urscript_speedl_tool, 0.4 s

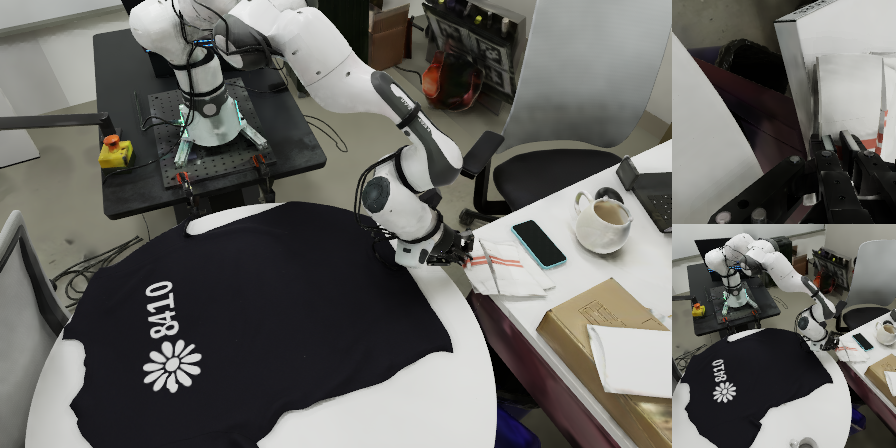R 293 887 683, 66 74 10, 73 -67 12, 9. Camera 883, -1 74 67, 100 1 0

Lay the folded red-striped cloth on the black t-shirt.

speedl(in_tool([0.000, 0.038, -0.084, 0.12, 0.00, 0.00]), a=5)
rq_move(255)
